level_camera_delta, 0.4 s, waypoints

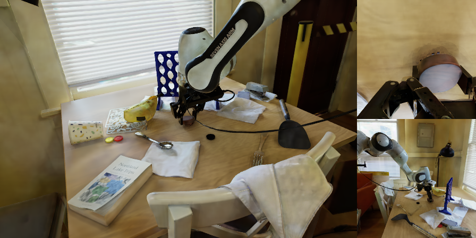R 4 432 781, -9 97 20, -90 0 -43, 55. Camera 451, -3 48 88, 100 7 0

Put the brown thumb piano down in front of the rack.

R505498500502497501460
